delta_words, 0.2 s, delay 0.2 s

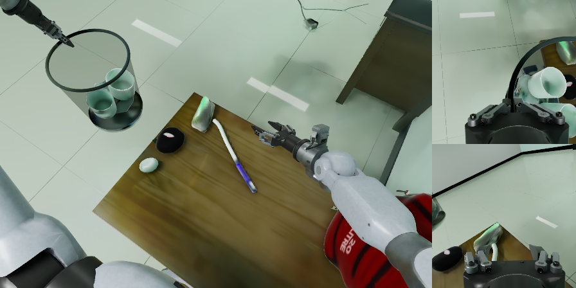R 150 826 498, -53 44 72, 85 32 42, 70. L -435 644 668, 30 94 18, 74 -11 -66, 5. Camera 980, 0 89 46, 100 0 0

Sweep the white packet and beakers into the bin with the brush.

R right 0 open 2 L right 6 near 1 tipaway 0 close 5
